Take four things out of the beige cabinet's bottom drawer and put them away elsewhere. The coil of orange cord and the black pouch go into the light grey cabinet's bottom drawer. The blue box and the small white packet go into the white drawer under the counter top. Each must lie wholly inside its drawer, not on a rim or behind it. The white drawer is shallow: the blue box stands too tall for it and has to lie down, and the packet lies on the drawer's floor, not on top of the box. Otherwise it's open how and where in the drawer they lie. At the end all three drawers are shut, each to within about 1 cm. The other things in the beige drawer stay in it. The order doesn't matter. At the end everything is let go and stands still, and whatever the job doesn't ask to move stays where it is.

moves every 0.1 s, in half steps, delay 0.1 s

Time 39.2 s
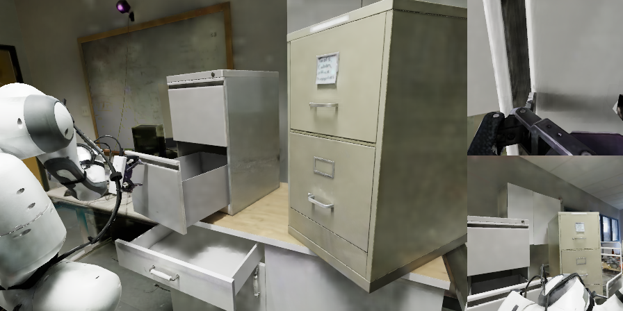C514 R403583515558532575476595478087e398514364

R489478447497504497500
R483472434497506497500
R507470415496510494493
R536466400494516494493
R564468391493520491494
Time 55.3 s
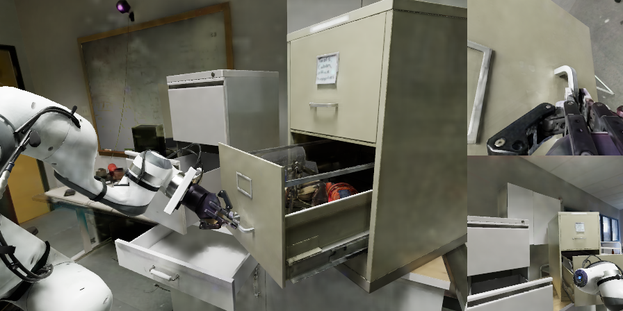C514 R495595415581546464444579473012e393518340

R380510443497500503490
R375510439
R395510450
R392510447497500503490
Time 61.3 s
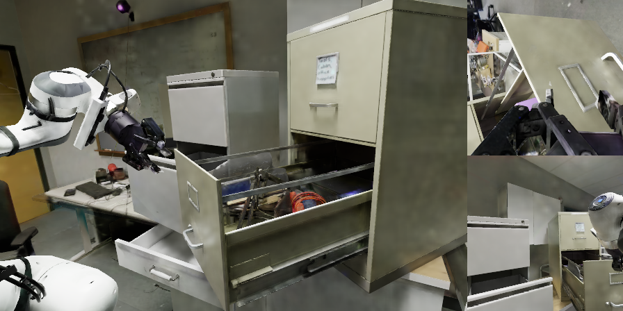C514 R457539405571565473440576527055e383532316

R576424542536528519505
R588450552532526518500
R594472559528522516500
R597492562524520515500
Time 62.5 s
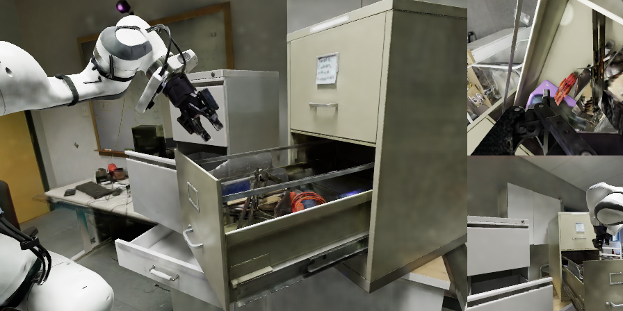C514 R490531418557581486442552563060e392520334

R579534545513512511500
R590538547518514510500
R573532539512512508500
R576538538513512511500
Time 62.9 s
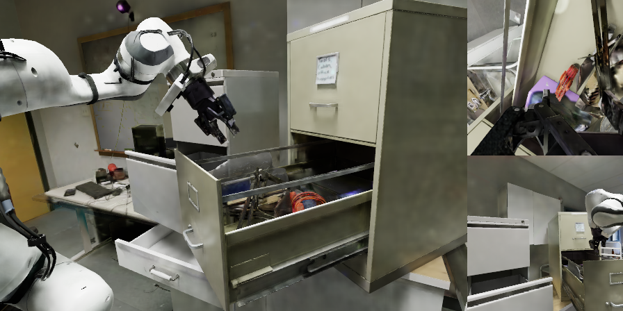C514 R500535422554583490443545569060e396518338

R577542540515514512500
R586548543517514512500
R570540536511512510500
R573546534513514511500
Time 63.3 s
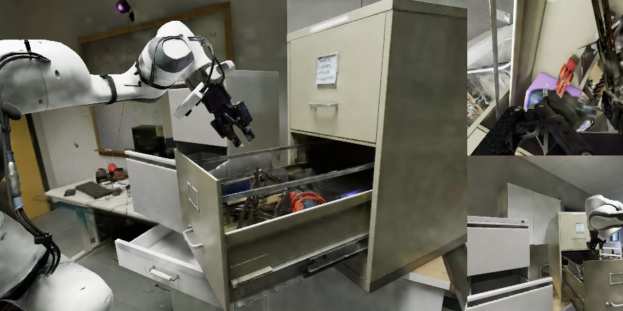C514 R510540425551586494445538574060e400516343

R572554536515516512500
R581562535519518513500
R566552528513514511500
R568558529511516510500
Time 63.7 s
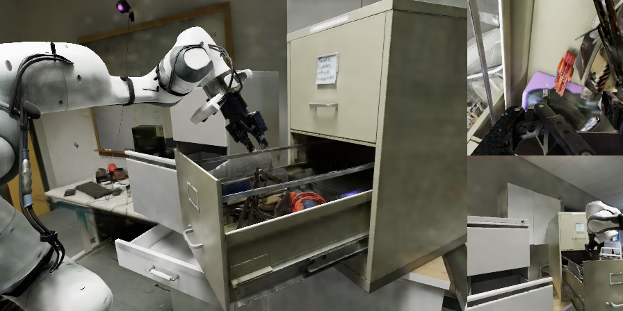C514 R519546428547588499448529580060e404515347

R570562531513516511500
R577570534516518514500
R565558527511514512500
R567560526511516512500
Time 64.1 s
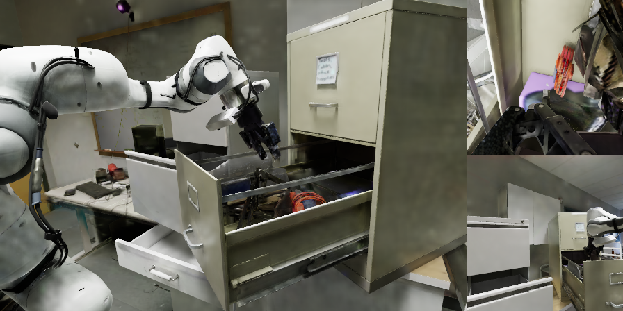C514 R527553430543590503452520585060e409514351

R570564529511516510500
R573568532513518511500
R565560527509516510500
R559556525507516509500
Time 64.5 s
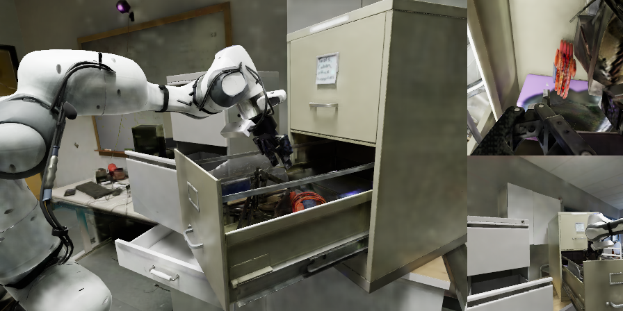C514 R535561432539592507456512589060e413514356

R551550524506514508500
R547546523504512508500
R543542522504512508500
R538538520502510505500
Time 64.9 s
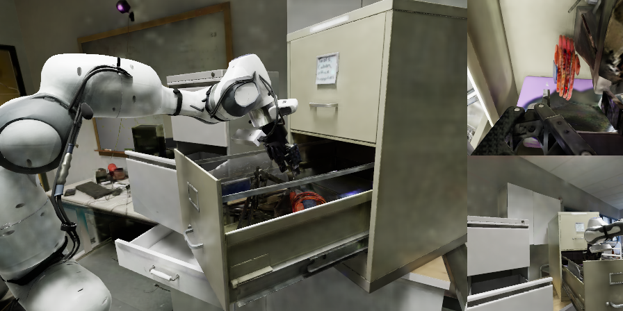C514 R540565434537592509460507591060e417514361

R534534518502508505500
R530532517501508504500
R528532516501508504500
R528532516501508504500
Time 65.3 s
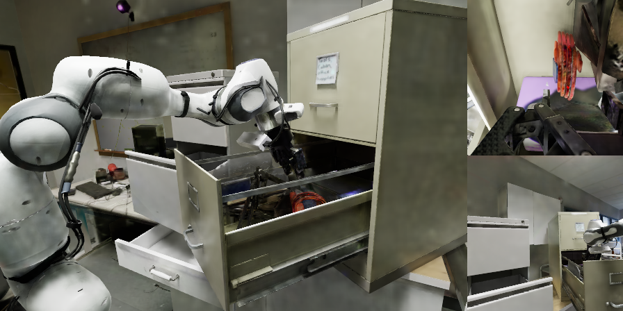C514 R543568435537593510462505592060e419514363

R528532516501508504500
R523528512501506504500
R519524511499506504500
R515520512499504504500
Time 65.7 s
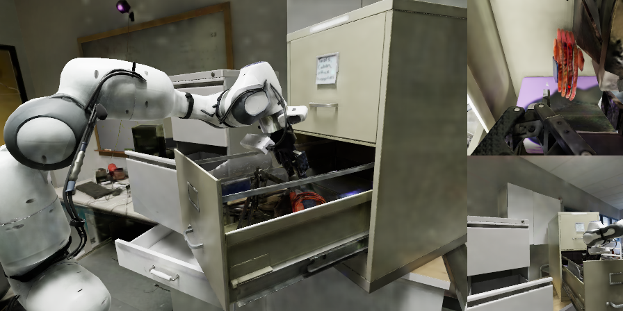C514 R545570435536593511464503593060e420514365

R513518511
R513518511
R511518510
R511518510
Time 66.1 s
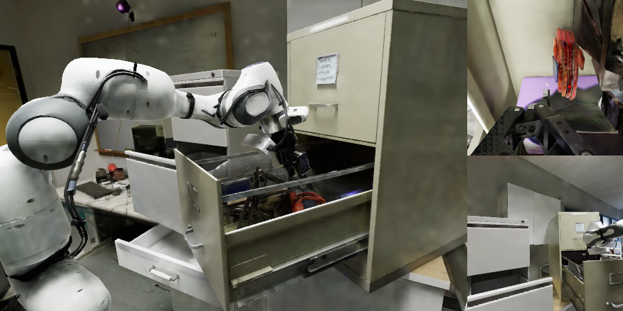C514 R546570436536593511464503593060e421514366

R507512509
R504506508
R499498504
R496496501
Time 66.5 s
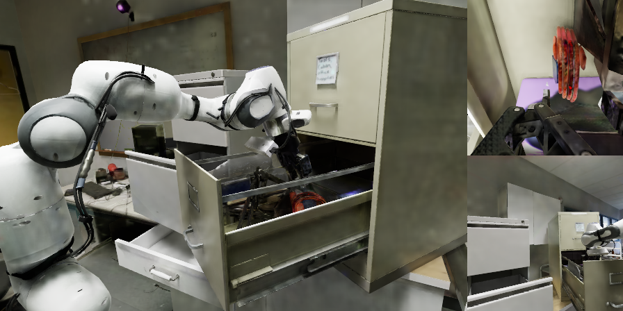C514 R548572437535593509465504594060e422515368

R492496497
R492498497
R491500497
R491500497
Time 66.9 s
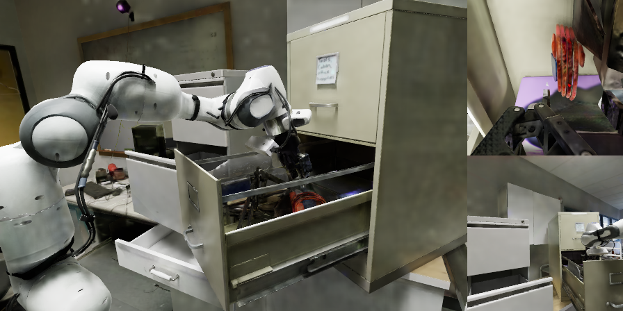C514 R548572437535593509465504594060e423515368

R491500495
R491500495
R493500495
R494500498
R496502499
R496502499
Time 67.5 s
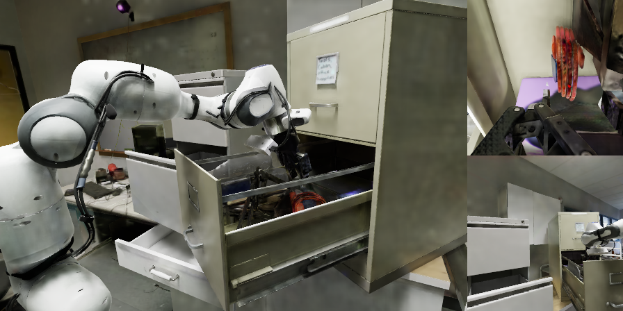C514 R547571437535593509465503594060e422515368

R498504499
hold
hold
hold
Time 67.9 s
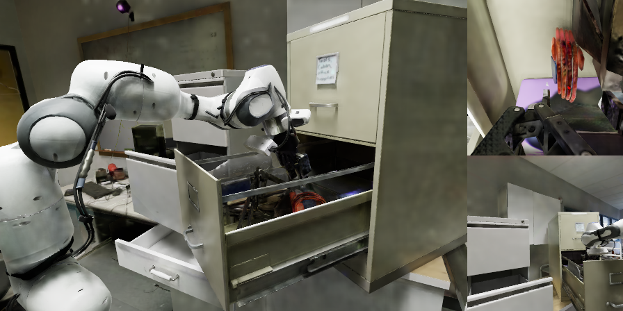C514 R547572437534593509465503594060e422515368

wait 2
R511518504
R521538505
R531556507501502498500
R543566511
R547568512
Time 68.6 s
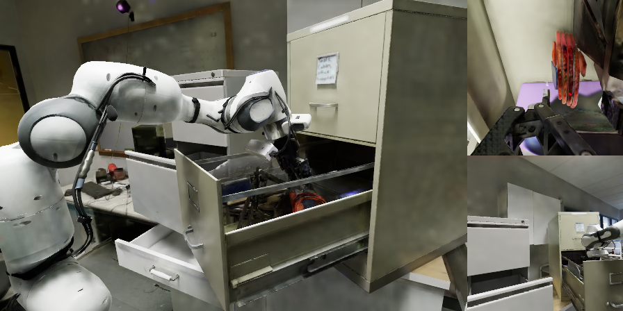C514 R548577437534594509465503594060e423515369

R547562512
R543548511
R538538507
R534532506
